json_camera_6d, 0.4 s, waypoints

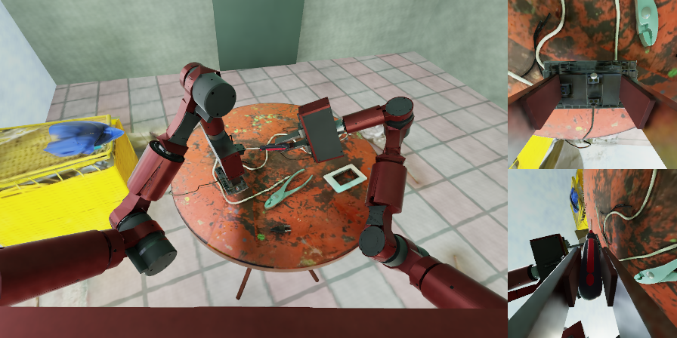R 75 -66 657, -91 26 34, 41 71 58, 19. L -63 10 668, 15 61 78, 44 67 -60, 60. Base. Head 0 49. Camera 590, 0 -67 -75
{"right": {"position": [0.075, -0.066, 0.657], "rotation": [0.090, -0.661, 0.745, 0.414, 0.705, 0.575], "gripper": 0.019}, "left": {"position": [-0.063, 0.010, 0.668], "rotation": [0.888, -0.430, 0.164, 0.435, 0.669, -0.603], "gripper": 0.060}, "base": [0.000, 0.000, 0.000], "head": [0.000, 0.849]}

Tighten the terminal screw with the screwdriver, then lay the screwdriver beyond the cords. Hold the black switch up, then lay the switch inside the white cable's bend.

{"right": {"position": [0.070, -0.078, 0.676], "rotation": [0.049, -0.784, 0.618, 0.458, 0.568, 0.684], "gripper": 0.000}, "left": {"position": [-0.059, 0.008, 0.670], "rotation": [0.794, -0.545, 0.268, 0.593, 0.599, -0.538], "gripper": 0.019}, "base": [0.000, 0.000, 0.001], "head": [0.000, 0.848]}
